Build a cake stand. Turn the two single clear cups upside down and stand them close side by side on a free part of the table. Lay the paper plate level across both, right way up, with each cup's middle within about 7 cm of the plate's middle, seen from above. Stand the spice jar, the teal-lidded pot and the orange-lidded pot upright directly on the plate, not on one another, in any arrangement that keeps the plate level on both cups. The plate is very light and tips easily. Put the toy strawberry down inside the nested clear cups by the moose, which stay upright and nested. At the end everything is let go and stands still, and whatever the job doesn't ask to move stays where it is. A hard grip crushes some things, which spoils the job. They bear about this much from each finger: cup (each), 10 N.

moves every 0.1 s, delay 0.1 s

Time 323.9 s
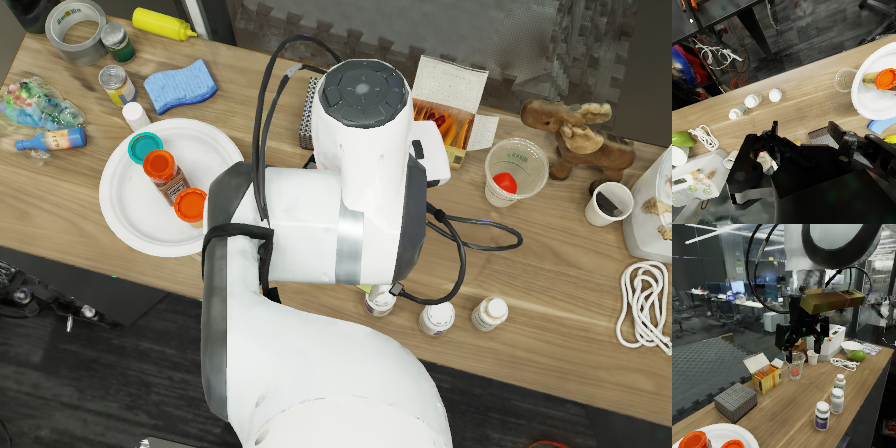C573 R503710313499600500417499556081e496589207

hold
hold
hold
hold
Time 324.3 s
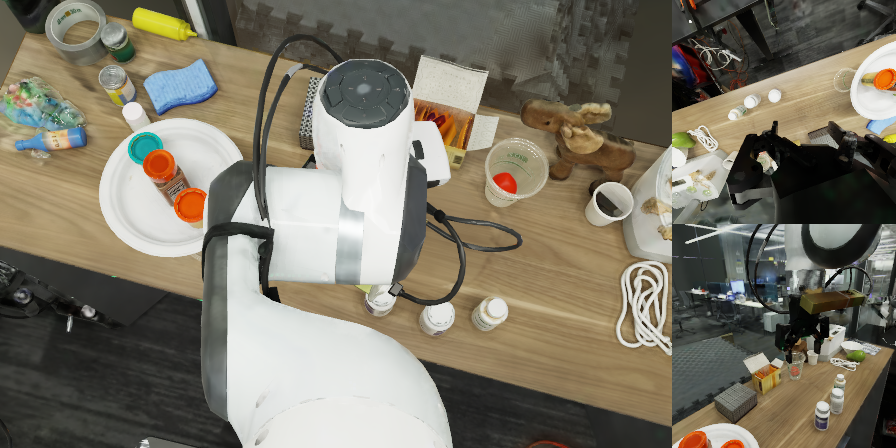C573 R503710313499600500417499556081e496589207

hold
hold
hold
hold
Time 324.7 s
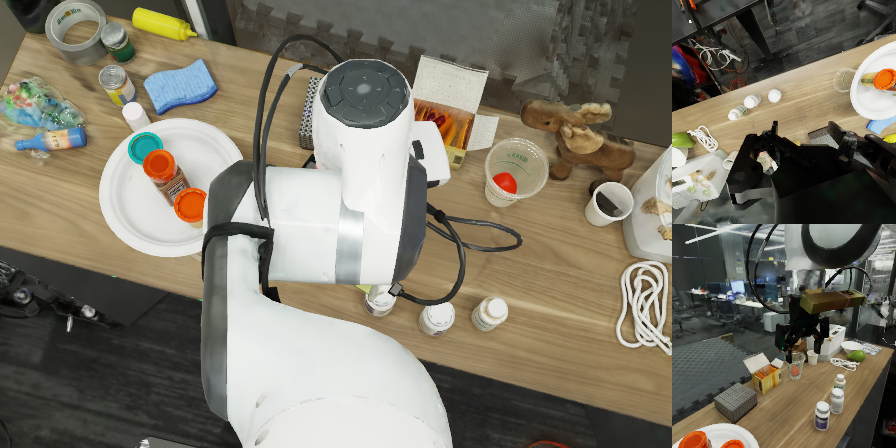C573 R503710313499600500417499556081e496589207

hold
hold
hold
hold
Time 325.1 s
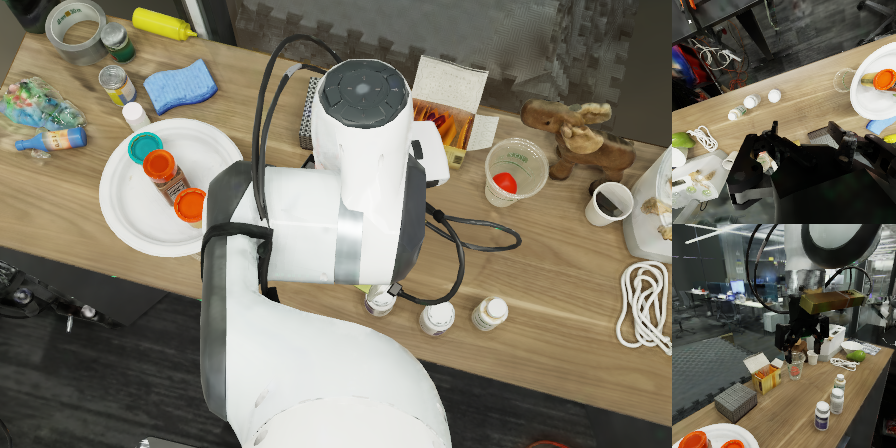C573 R503710313499600500417499556081e496589207

hold
hold
hold
hold
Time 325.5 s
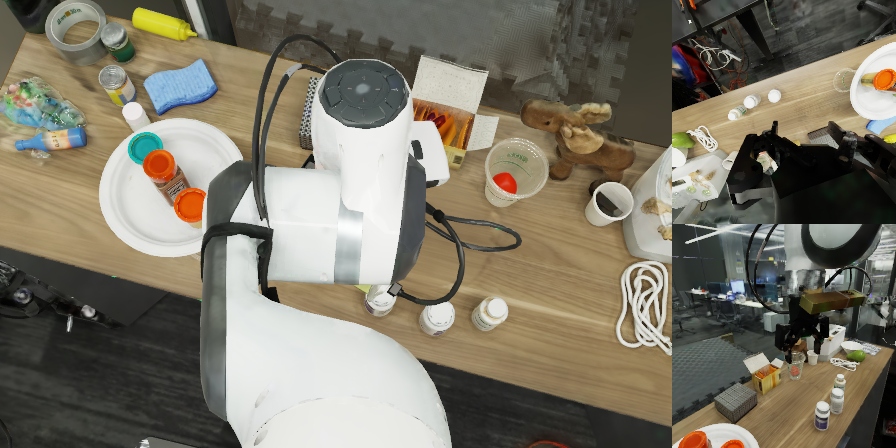C573 R503710313499600500417499556081e496589207

done
